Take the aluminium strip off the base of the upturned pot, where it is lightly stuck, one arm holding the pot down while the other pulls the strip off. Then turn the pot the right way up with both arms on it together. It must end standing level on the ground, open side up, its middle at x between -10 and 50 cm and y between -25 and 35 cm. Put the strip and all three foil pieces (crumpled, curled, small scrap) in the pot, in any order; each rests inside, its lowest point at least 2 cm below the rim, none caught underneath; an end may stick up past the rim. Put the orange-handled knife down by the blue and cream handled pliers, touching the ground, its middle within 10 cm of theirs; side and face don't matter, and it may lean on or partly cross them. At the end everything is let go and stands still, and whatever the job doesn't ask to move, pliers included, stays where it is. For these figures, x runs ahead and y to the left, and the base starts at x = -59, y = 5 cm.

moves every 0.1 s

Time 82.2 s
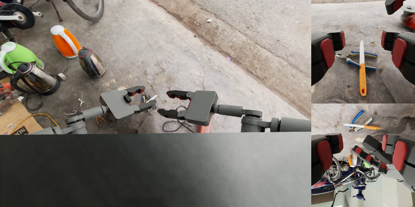C566 R521704344426557535457500410106e651606268 L493711359570550552557505418106e376624254 E500565

R496501502 L494494494
R495501502 L493497493502501498500
R494502503 L491498491503501497500
R493502503 L491498490503501496500
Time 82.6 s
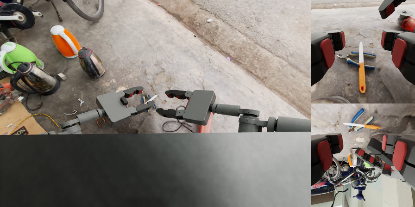C566 R519704345426558535457500410106e650607269 L490708356572545553557505418106e374624250 E500565

R493501504 L490498490502501496500
R493502504 L490497490502501496500
R493502504 L490497490503500496500
R493502503 L490498489503500496500
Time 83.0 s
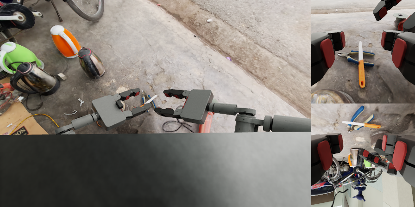C566 R516705346426557535457500410106e647608271 L486708352575539553556505417106e372624245 E500565

R494501503 L490499490502501496500
R495501503 L492498491502501497500
R495501503 L493497493502500497500
R495502502 L493499493502500497500
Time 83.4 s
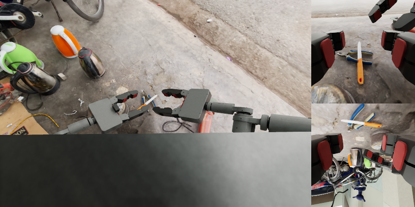C566 R514705347426557535457500410106e645609272 L482707348577534554556505417106e372624242 E500565

R495501502 L493499493
R496501502 L494498495501501498500
R497501502 L495500494
R497501502 L496499496502500498500
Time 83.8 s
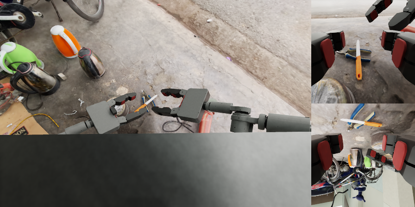C566 R512706348426558535457500410106e644609273 L480707346578531554555505417106e371624241 E500565

R497501501 L496500496e504502496
R497501501 L497499497501500498500
R498501501 L497500496
R498501501 L497499497
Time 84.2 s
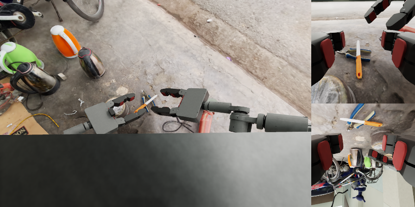C566 R511706348426558535457500410106e643610273 L478707344579529554555505417106e372625240 E500565

R498500501 L497500498501500499500
R498500501 L497500498
R498501501 L497500498
R498501501 L497499498501501499500
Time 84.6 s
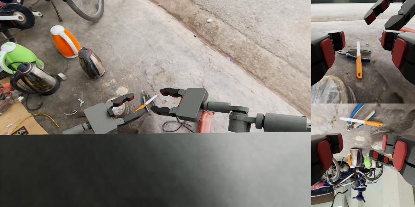C566 R511706349426558535457500410106e642610273 L478706343580527554555505417106e372625240 E500565

R498500501 L498499497
R498500501 L498500498
L497500498501500499500
R499501501 L497499497
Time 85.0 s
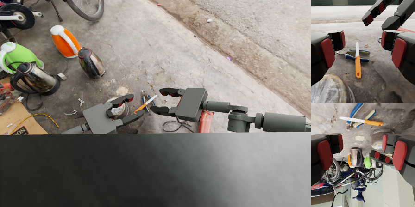C566 R510706349426558535457500410106e641610274 L476706341580525554554505416106e372625240 E500565

R498501501 L498500498
R498501501 L498500498500500499500
L498499499
hold
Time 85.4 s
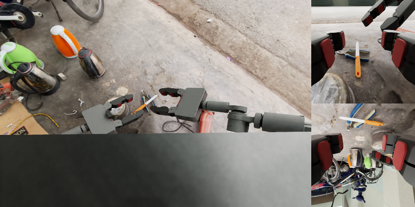C566 R509706349426558535457500410106e641610274 L476706341581524554555504416106e372625240 E500565

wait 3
B503504506
B504509511
B506513516
B507516519
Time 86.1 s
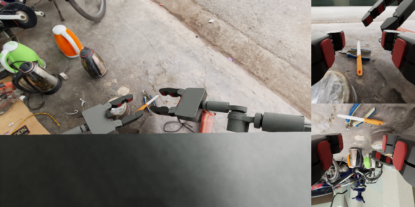C566 R508707350426558535457500410106e640610275 L475706341580524554555504417106e372625240 E500565

B508517521
B508518522
B508518522
B508518522
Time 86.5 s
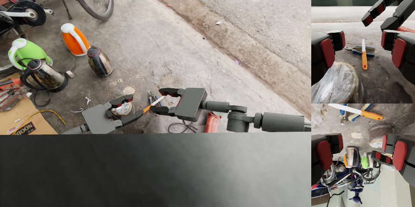C566 R500705348426558535457500410106e631608272 L466704339581524554555504416106e363623238 E500565

B508518523
B508518522
B507518523
B507518523
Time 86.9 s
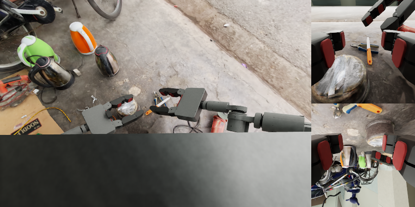C567 R500706345426558534458500409106e632610271 L466706336580524555556504417106e364625234 E500565

B507518522
B508517523
B508517522
B508517522
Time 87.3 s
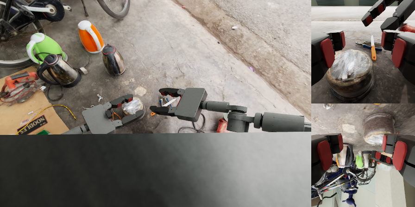C565 R503704349426558535457500410106e634608275 L469704340580524554555504417106e366623239 E500565

B508518522
B508518523
B506514517
B505509511
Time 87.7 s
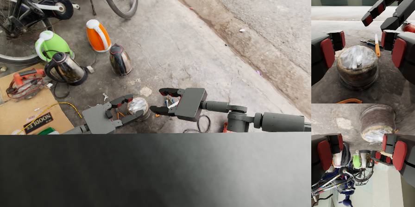C566 R501707348426558534458500409106e634611275 L468707339580524555556504417106e366625236 E500565

B503505507
hold
hold
hold
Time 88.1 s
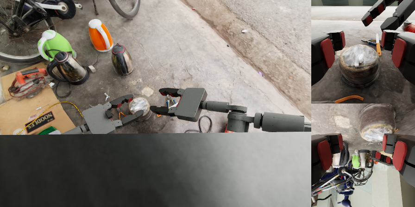C566 R507707349426558535457500410106e638611274 L474706340581524554555505416106e371625240 E500565

hold
R495502502 L499503500
R489503505 L497506499
R486503505 L496506499
R487503505 L497505500
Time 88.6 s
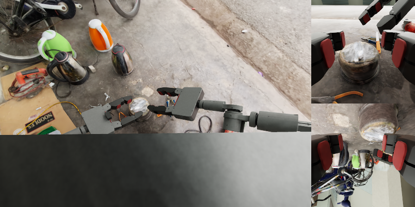C566 R504708351426558535457500410106e635612275 L472709339581525554555504416106e371625240 E500565

R488504504 L497505500501499500500
R488503504 L497505499
R489503503 L498504499
R493501502 L499502500
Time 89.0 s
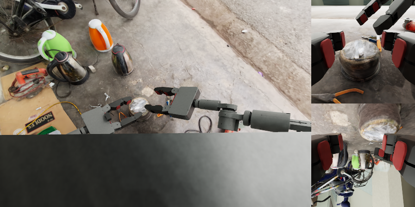C566 R499709352426558535457500410106e630613277 L471710339580525555555505417106e373626241 E500565

R495503502 L499502500
R495505503 L498503500
R494505502 L498503500
R494504502 L499503500
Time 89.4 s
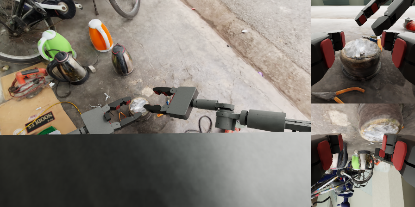C566 R498711353427558535457500410106e628613278 L470711339580524555555505417106e373626242 E500565

R495504501 L499503500
R496504502 L499502500
R496503502 L499502500
R496503501 L499502499
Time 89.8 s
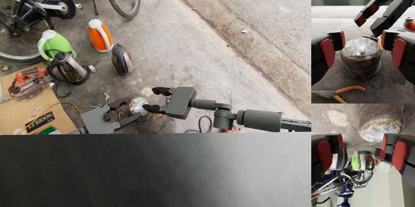C566 R496713354427558535457500410106e625614278 L470712339580524555556505417106e374626243 E500565

R496502501 L499501500
R497503501 L499501500
R497503501 L499502500
R497502501 L499502500
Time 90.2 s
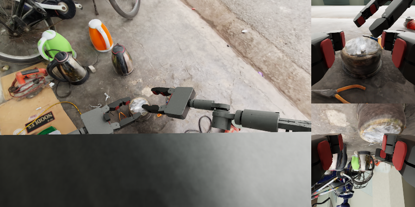C566 R495714354427558535457500410106e623614278 L469713339580524555556505417106e375626243 E500565

R497502501
R497502501 L499502500
R497502501 L499502500
R497502501
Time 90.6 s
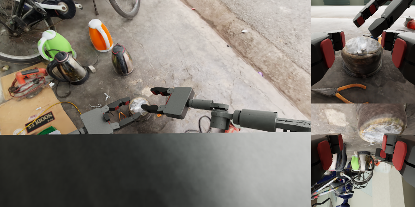C566 R494715355427558535457500410106e622614279 L469713339580524555556505417106e375626244 E500565

R497503501 L500501499
R498502501 L499502500
R498502501
R498501501
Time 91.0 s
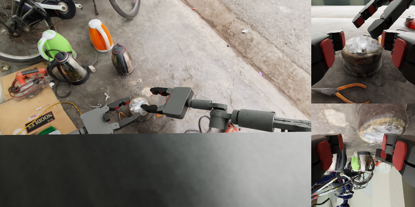C566 R493715355427558535457500410106e620615279 L468714339580524555556505417106e376626245 E500565

hold
hold
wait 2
R500502500
R500504500
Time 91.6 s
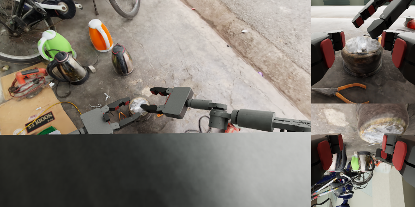C566 R493716355427558535457500410106e620615279 L468714339580524555556505417106e376626245 E500565

R500504500
R500503500
R500502500
R500503500
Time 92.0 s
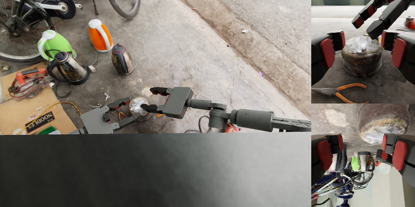C566 R493717356426558535456500410106e619615279 L468714339580524555556505417106e376626245 E500565

R500503500
R500503499
R500503500
R500504500
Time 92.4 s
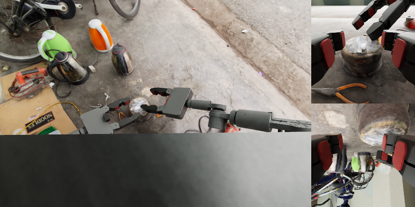C566 R493718356426558535456499410106e618615279 L468714339580524555556505417106e376626245 E500565

R500504500
R500503500
R499503499
R500500500
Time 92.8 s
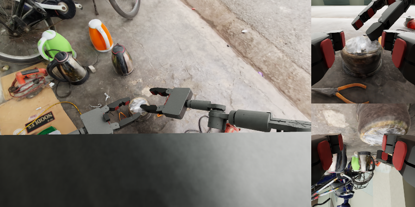C566 R492718356426557535456499410106e617615279 L468714339580524555556505417106e376626245 E500565

R500500500
hold
hold
R501502499
R501503499
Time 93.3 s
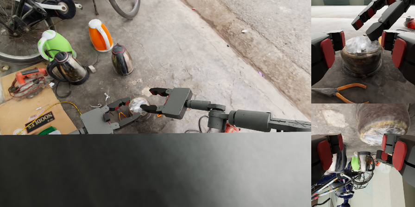C566 R492718356426557535456499410106e617615279 L468714339580524555556505417106e376626245 E500565

R501504499
R501504500
R501503500
R501502500
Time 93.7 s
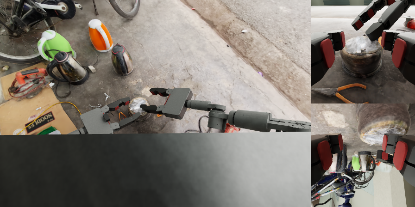C566 R492718356425556535456498410106e617616279 L468714339580524555556505417106e376626245 E500565

R501502499
R501502499
R501502500
R501502500
R501502499
R501502500
R501502500 L500502500500499500460
R501502499 L500504500500499500460
R501502500 L500504500
R501502500 L500504500500500500496
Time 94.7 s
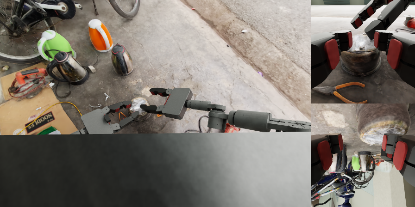C566 R492718356425556535456498410106e617616279 L469715339580525555556505417050e377627245 E500565

R501502499 L500503501500500500488
R501502500 L500503501500500500520
R501502500 L500504500
R501502499 L501504500
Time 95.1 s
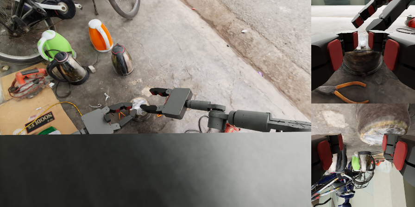C566 R492718356425556535456498410106e617616279 L468717339579525556556505417048e379627248 E500565

R501502500 L501503501500500500518
R501502500 L500503501
R501502499 L500504500500500500505
R501502499 L501503500500500499517
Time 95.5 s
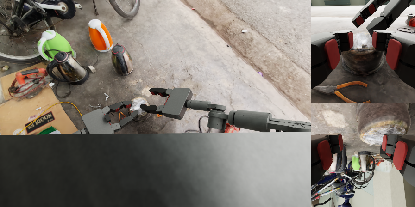C566 R492718356425556535456498410106e617616279 L468718340579524556556506418056e382627251 E500565

R500502500 L501502500
R501508498 L501501501
L500502501500500500513e502500502
R501511498e495502500 L500502500e502500502
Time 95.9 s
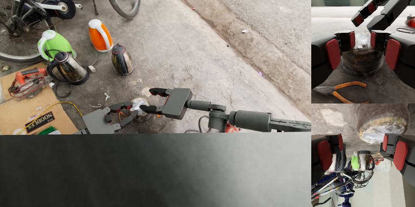C566 R492717355425556535456498410106e618615278 L469718340580523556556505417048e386627255 E500565

R501511498e494502500 L500503500500500501506e503500502
R499502499 L500502500500500500511e504500502
R500510497e494502500 L500504499
R499504499 L500502500500500500512
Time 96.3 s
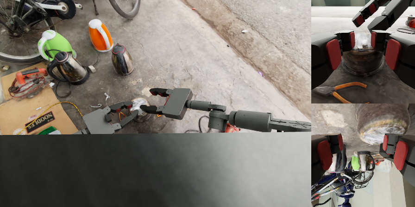C566 R492718356425556535456498410106e618616278 L469718340580523556557505418054e388627257 E500565

R500510497e495501500 L500503500
R500504500 L500504500
R499511497e493502500 L500503500
R498502499 L500503499501501500509
